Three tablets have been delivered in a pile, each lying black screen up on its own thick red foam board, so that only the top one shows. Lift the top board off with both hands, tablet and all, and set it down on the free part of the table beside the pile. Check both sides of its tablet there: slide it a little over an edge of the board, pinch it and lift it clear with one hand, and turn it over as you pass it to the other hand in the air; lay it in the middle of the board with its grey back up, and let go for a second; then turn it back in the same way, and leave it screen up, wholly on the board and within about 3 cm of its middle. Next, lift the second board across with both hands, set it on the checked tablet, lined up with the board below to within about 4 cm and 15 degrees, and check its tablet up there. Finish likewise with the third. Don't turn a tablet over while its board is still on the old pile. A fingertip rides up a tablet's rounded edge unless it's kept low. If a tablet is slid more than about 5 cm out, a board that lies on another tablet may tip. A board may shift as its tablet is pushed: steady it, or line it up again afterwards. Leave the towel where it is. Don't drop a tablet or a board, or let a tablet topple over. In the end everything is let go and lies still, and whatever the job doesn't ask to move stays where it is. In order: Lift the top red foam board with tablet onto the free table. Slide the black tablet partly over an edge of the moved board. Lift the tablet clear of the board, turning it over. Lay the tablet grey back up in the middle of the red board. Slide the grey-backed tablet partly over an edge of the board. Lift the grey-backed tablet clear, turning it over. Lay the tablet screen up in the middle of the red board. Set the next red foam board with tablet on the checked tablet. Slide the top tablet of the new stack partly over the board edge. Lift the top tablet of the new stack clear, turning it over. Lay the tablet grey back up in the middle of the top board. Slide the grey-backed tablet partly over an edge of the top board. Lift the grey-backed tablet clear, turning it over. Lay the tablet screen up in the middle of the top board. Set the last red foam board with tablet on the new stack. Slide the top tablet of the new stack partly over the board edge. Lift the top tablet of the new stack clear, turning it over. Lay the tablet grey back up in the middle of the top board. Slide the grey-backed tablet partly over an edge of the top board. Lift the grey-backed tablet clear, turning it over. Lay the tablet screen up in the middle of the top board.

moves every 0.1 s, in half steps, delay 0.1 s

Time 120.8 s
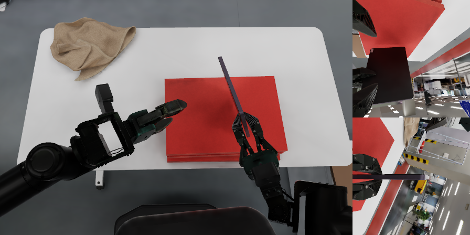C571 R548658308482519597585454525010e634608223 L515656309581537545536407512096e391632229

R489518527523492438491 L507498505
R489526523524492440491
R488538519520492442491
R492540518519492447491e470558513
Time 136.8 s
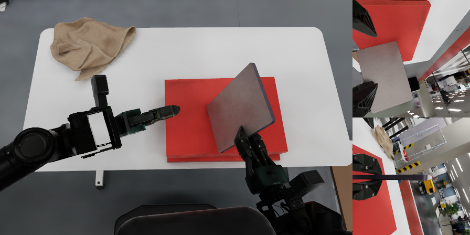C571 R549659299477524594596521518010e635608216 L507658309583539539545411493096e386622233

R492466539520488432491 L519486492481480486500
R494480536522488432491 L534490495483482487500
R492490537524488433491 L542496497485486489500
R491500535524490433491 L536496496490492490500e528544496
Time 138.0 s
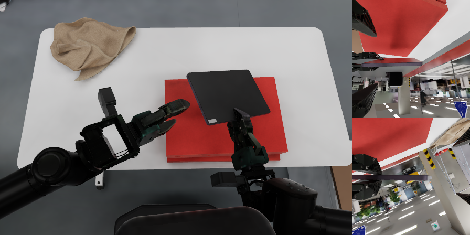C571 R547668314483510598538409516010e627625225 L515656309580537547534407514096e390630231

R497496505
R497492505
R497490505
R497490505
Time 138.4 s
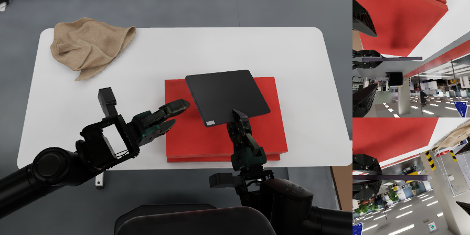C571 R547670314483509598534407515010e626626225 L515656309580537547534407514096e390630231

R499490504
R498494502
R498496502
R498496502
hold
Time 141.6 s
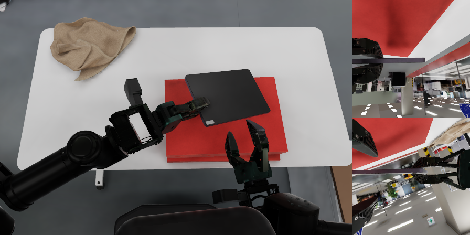C571 R548665303482505598537408511085e628623221 L529664316584536542534407513010e404640241

R525548407493500495500 L486552509503528493491
R524552405493500497500 L485562507503534493491
R524548423493500495500 L488554511501526494491
R518540443493500495500 L491544514501518496491
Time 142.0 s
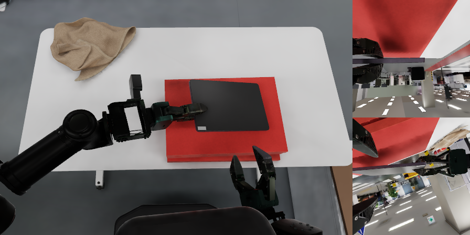C571 R552671285483506598537408512085e630621215 L527674315593530521530405503010e405637248

R512526469495500497500 L498534509502510498491
R507522484493500497500e502496483 L499526506
R507516492495500497500e501496485 L500516502
R507514492 L502510500
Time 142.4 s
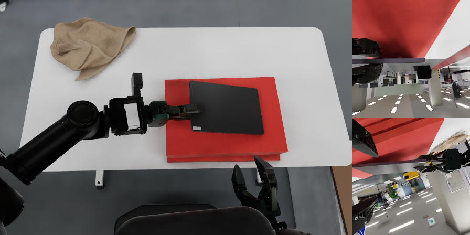C571 R553672282483506598537408512085e630620213 L527679316594529517529404500010e408637251

R505514493 L502506500
R505514493 L502506500
R505510497 L502504500
R503508497 L500504498
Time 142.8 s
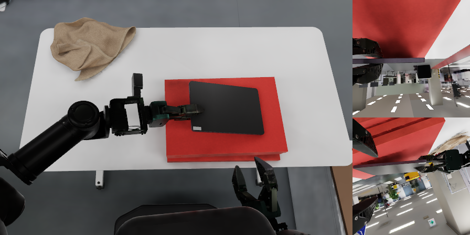C571 R553673281483507598536408513085e630620212 L527680317594528517528404500010e409637251

R502504498 L500504498
L500504498
L500504498
L500504498
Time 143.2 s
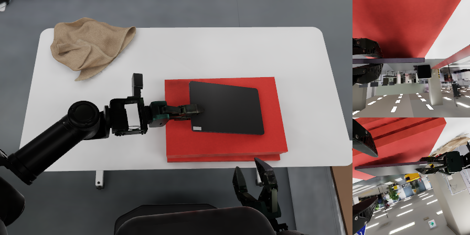C571 R553674281483508598535408514085e630620212 L527680317594528517528404501010e409637251

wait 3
L502506500499500504540
L504510499498500511540
L511510502500500520540
L515510503500500527540
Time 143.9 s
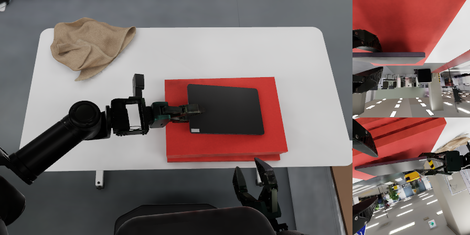C571 R553674281483508598535408514085e630620212 L528683316591537517537407502045e409637253

L517508502500500529540
L517512502501500531540
L511508502500502527526
L507506503501502522514
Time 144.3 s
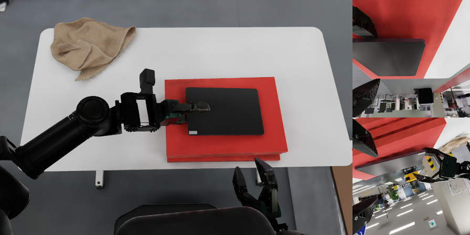C571 R553674281483508598535408514085e630620212 L530687316581556516556417503090e411635256

L493504504501500514505
L484498501501500506500
L472492502
L466488505
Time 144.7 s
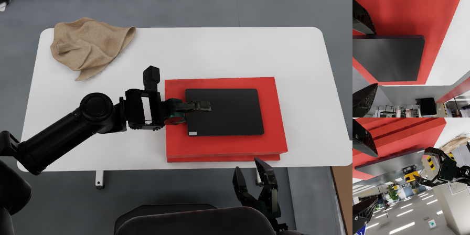C571 R553674281483508598535408514085e630620212 L528687316578561515562421503095e411634257

L462464506
L459448507
L444436508e459478482
L431436505e454474477
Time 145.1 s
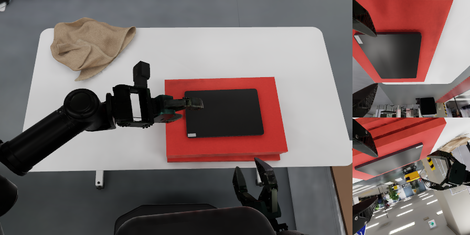C571 R553674281483508598535408514085e630620212 L520678315578561515561421502095e405630255

L428436506
L427442504
L442456506
L459472507
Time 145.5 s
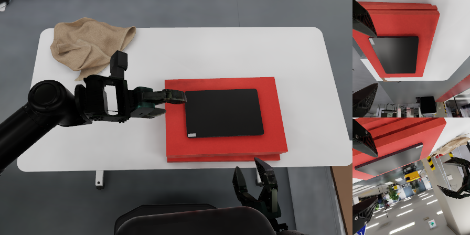C571 R553674281483508598535408514085e630620212 L508666316578561515561421503095e397624251

L480488502
L489496505
L495500503
L495502503
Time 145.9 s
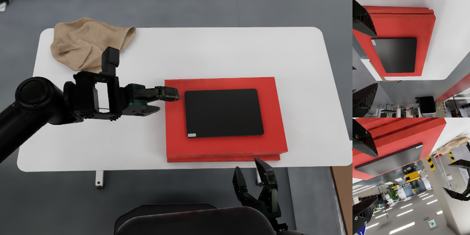C571 R553674281483508598535408514085e630620212 L506664315578561515561421503095e395622250

L495502503
L495502503
L495502503
L497500503
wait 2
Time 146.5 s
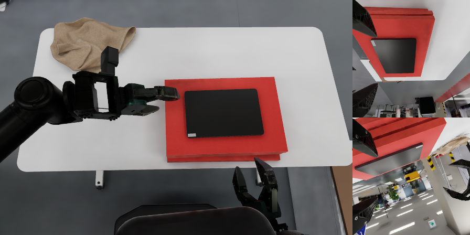C571 R553674281483508598535408514085e630620212 L505665316578561516562421502095e395622250

hold
hold
hold
hold
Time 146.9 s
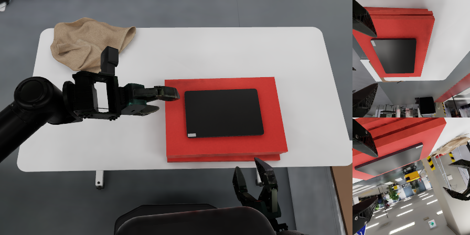C571 R553674281483508598535408514085e630620212 L505665316578561516562421502095e395622250

hold
hold
hold
hold
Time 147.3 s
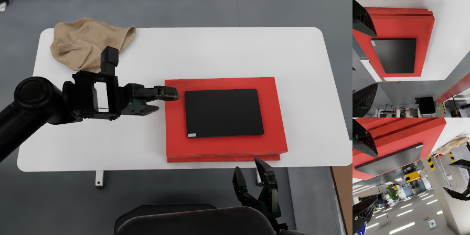C571 R553674281483508598535408514085e630620212 L505665316578561516562421502095e395622250

hold
hold
hold
hold
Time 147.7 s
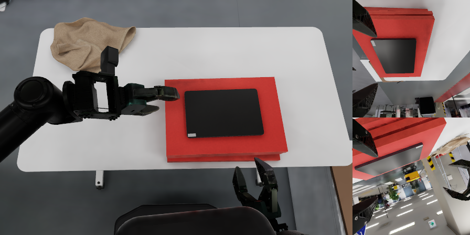C571 R553674281483508598535408514085e630620212 L505665316578561516562421502095e395622250

done
